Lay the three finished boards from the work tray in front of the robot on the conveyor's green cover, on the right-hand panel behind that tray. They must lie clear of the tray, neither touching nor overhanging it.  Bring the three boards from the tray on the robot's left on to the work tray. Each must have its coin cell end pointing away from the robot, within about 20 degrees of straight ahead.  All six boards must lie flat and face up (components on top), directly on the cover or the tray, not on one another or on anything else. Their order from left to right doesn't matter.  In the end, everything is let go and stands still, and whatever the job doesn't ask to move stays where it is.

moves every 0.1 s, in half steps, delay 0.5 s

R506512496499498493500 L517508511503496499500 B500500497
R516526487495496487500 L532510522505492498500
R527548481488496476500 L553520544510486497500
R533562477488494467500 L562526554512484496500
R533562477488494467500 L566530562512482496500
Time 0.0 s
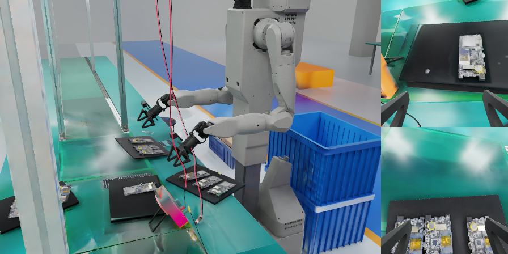C520 R424678741424560475459485590089e566648793 L478679609431562462464516592090e615648675 E500564

R530554474486494471500 L567530558512482496500
R524544478488496476500 L568526556512482496500
R520538482493496480500 L569526552512482496500e546486562
R512532486496498490500 L569526554512482496500e550484553
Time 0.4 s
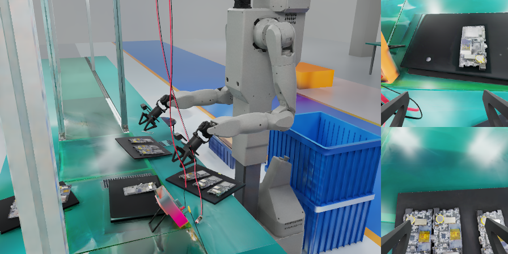C520 R427685739433568470455495589089e565648793 L486682613435565459457514589090e619648683 E500564

R506532492 L568526550510484496500
R507534494 L568526550510482496500
R507534492 L566526555512482496500
R508530490e498500506 L560522553512484498500e550480531
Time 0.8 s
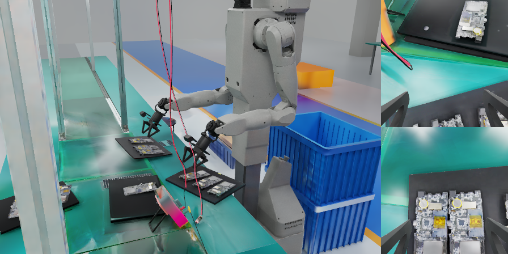C520 R432695735448577463452510587089e563648792 L500689624443570457446508584090e626647699 E500564

R508526490e497500507 L556518542509484499500e554482511
R506520492 L541512521505492498500
R500516506 L532506507501492498500
R497508507 L508498507e517498490
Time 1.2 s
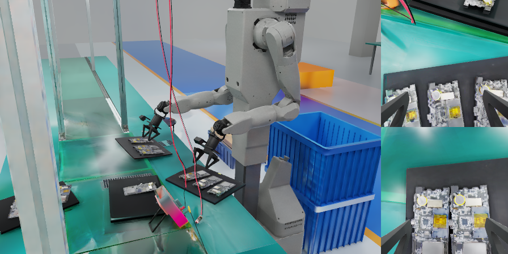C520 R432701735450578462452512587089e561648792 L514695634452576456437504577090e634643711 E500564

R500502504 L496492505e512502481
L496492494
L502492486
L496492494
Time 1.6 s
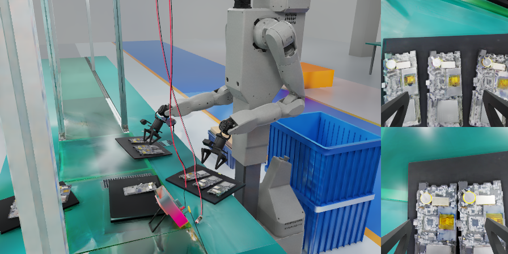C520 R434706733451578461452514587089e561648792 L525700642458580457430501571090e642639716 E500564

L496494498
L499496497
hold
hold
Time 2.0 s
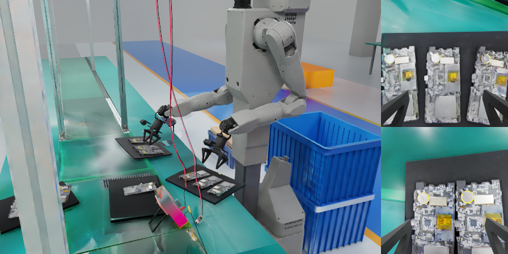C520 R434706733451578461452514587089e561648792 L525700644458580458429500570090e643639715 E500564

hold
hold
hold
R500516496 L508504486
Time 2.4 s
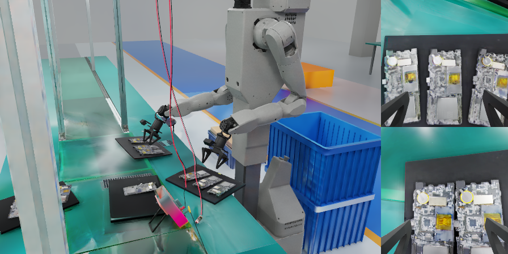C520 R433706733451578461452513587089e561648792 L525699643458579457429500570090e643639715 E500564

R499532493500502500500 L516508472500496500500
R501544492 L531516446500492500500
R503540488 L539522432501490498500e529506434
R503528486 L540524430501492498500e534506423
R504520484 L540520423498494499500e531504430
R509516489 L537516431496494498500
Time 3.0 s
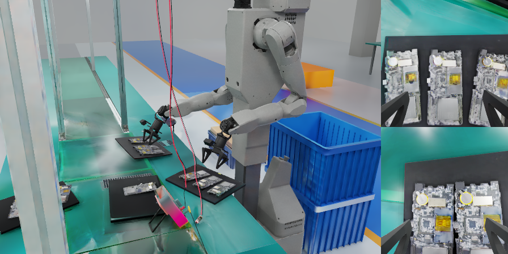C520 R433708734450578461452513587089e561648792 L525699641457579456428500570090e644639714 E500564

R513514490 L527514455499494497500
R506512500 L509524489
R498508510 L501532498e506502474
R492508520 L498534499e507502473
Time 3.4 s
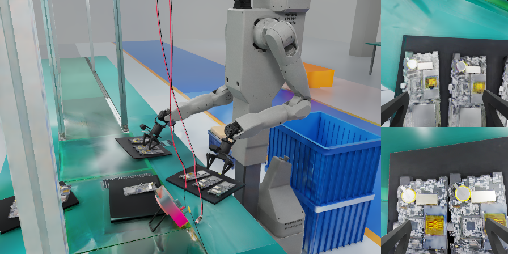C520 R432715735450578462453513588089e559648791 L532703629460580455424499565090e648640706 E500564

R490508530 L498530495
R488510534 L502524490
R489510537505504498500 L499524497
R493508527505504498500 L496520498
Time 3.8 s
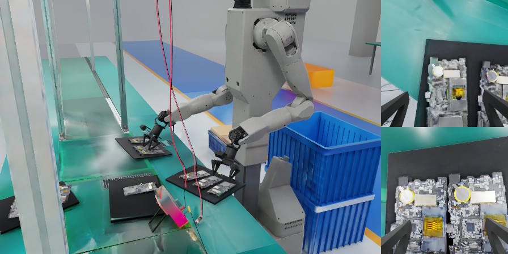C520 R432715735450577462453513587089e559648791 L538706621463580452421500562090e649640700 E500564

R500502511e496498516 L496514498
R503498499e497498514 L496506498
R503496499 L496502498
R503480497
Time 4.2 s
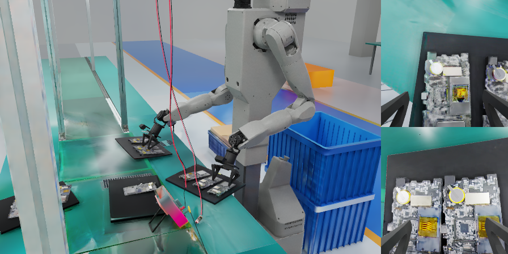C520 R430715737450577459453515587089e558648793 L538712621463580452421501562090e650641697 E500564

R505460493
R513458473505502504500
R523468455512504507500
R537490437513504505500 Le506498492
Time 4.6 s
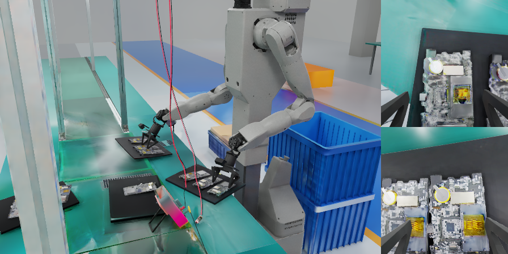C520 R429715740450578462454513588089e557647795 L538715621463580452421501562090e649641697 E500564

R549504412507502503500 Le506498490
R540508428504502500500
R526506452504502502500
R511502479
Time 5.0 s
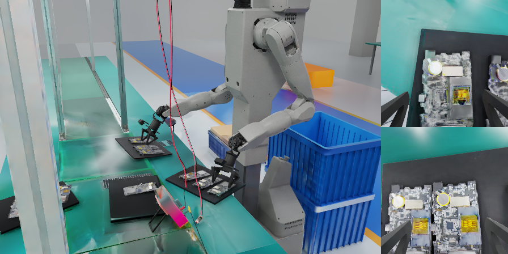C520 R429709741448578464455511589089e558647796 L538715621463580452421501562090e649641697 E500564

R508500486
R508500486
R508500486
R506500485
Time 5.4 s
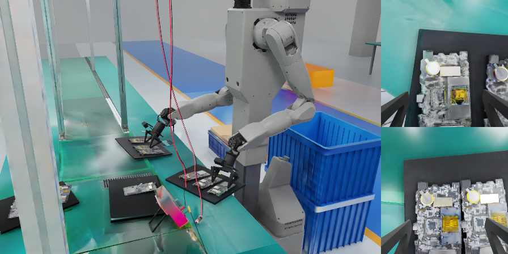C520 R435708729444579473457500590089e564648788 L537715621462580453422500563090e650641695 E500564

R506500485
R507500488
R503500493
hold
